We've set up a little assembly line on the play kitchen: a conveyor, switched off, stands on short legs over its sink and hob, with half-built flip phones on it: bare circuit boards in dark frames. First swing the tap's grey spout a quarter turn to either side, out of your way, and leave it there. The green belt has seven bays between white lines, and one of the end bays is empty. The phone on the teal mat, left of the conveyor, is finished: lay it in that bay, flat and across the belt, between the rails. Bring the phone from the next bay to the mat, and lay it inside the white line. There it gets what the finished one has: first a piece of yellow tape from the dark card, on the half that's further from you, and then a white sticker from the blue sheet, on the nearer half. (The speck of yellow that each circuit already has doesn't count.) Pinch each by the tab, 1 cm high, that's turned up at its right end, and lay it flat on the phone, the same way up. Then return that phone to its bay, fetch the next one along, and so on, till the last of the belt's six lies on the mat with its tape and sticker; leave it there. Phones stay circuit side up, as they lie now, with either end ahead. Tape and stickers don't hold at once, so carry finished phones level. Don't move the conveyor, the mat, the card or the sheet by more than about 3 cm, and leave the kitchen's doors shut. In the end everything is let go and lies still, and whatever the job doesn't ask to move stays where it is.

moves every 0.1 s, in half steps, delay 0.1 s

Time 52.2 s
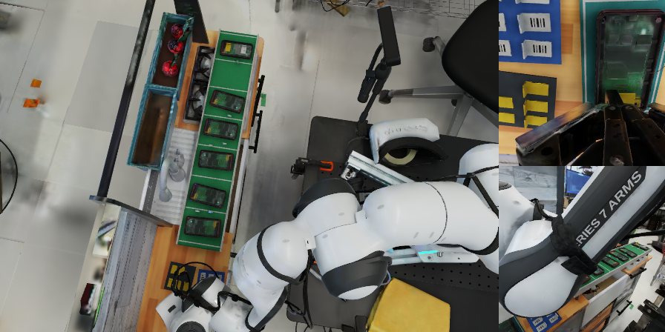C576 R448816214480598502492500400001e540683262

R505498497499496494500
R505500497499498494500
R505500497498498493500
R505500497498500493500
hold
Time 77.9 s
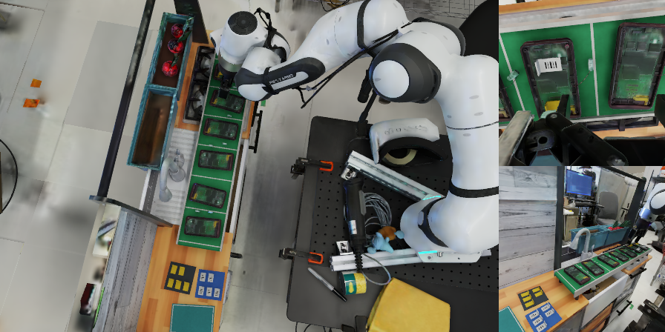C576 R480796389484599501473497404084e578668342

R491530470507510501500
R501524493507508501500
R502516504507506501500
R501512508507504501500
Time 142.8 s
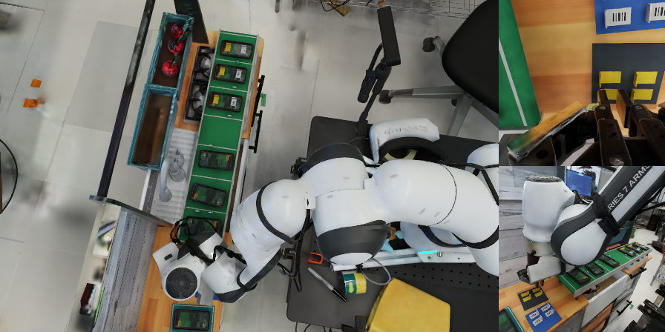C576 R445812247483598507477503403015e540675277

R484532507493498499500
R483526499493498499500
R484522495493498499500
R483520492493500499500
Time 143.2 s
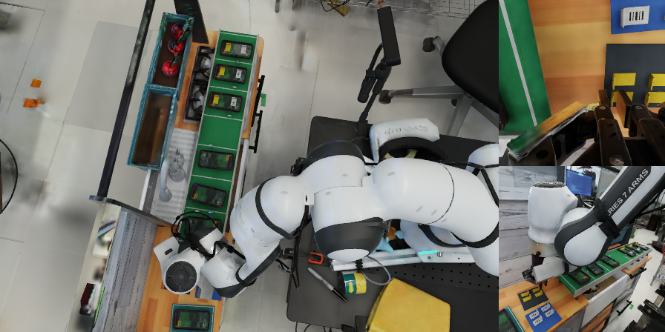C576 R445814250483598507477503403015e539676278

R485518490493500499500
R485518490493500499500
R486518492493498499500
R489518491494498501500
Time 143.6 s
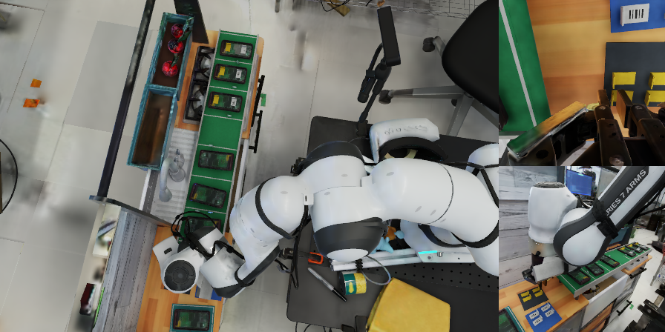C576 R445814250484598506477502403015e539677278

R491514493
R493508492
R496500492
R498496496
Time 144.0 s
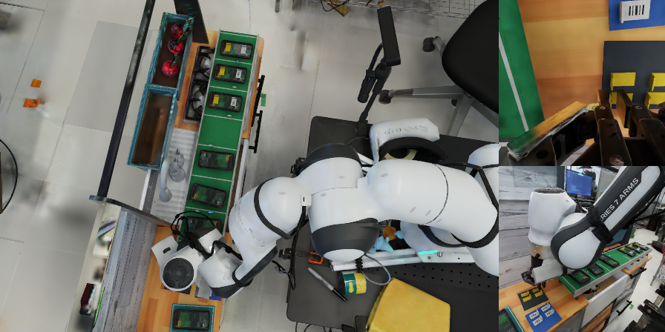C576 R444817250484599504478501403015e539680278

R501494498
R502494501
R503496502
R503496502
R503496502
R504496501
R504496501
R504496501
R504496501
R504496501
R504496501
R504496501
R504498501
R504498501
R504500501
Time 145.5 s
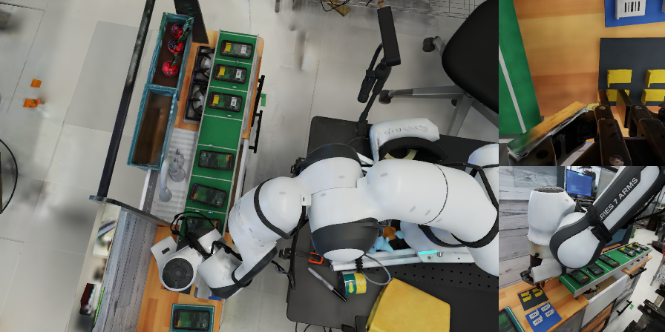C576 R443816249483598504478500402015e539680278

hold
hold
hold
hold
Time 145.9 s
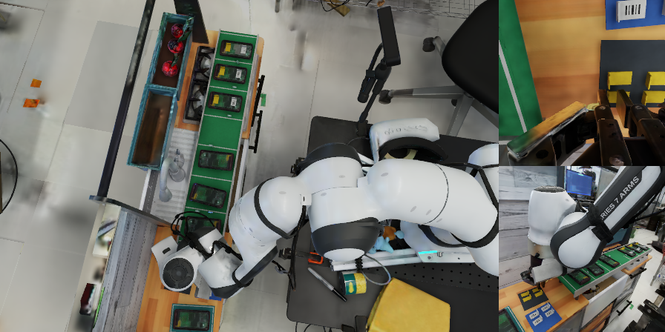C576 R444816249483599504478500402015e539680278

hold
R503504500
R506508499
R510518498500498500500
R512526497
R512528497500496500500
R508528499
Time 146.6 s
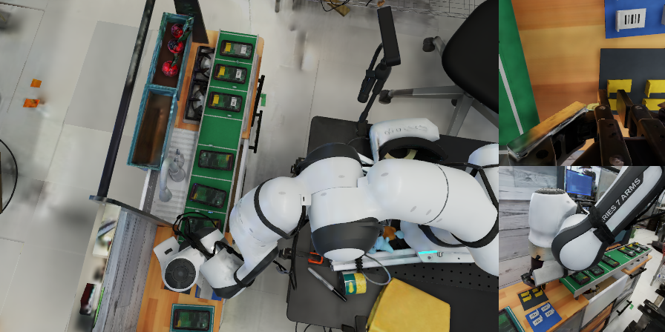C576 R446818248485599503478500402015e539680278

R502524501
R495520503
R492518504
R491516505
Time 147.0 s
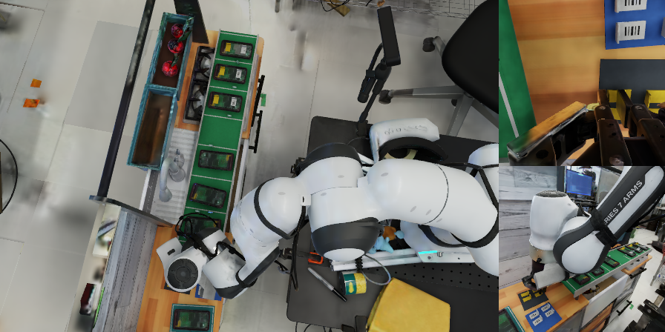C576 R447819248485599503479500402015e539680278

R492516504
R492516504
R492514504502498504492
R490510502502498504492
R489506501502498504486
